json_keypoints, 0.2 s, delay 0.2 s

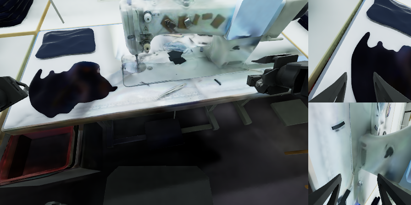R 535 -304 83, 76 20 -62, 61 11 79, 59. L 466 453 66, 71 24 -66, 49 -85 21, 44. Base. Camera 220 27 420, 50 0 -87, 0 -100 0
{"right": {"points": [443.9, -327.3, 157.4, 511.3, -308.0, 52.3, 559.4, -299.3, 114.6]}, "left": {"points": [381.6, 423.7, 145.5, 482.0, 425.9, 72.5, 450.7, 480.3, 59.2]}, "base": [0.0, 0.0, 0.000]}

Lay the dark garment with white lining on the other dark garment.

{"right": {"points": [443.9, -327.3, 157.4, 511.2, -308.0, 52.1, 559.4, -299.4, 114.5]}, "left": {"points": [379.9, 423.8, 143.2, 479.9, 425.7, 69.4, 448.1, 480.6, 56.2]}}
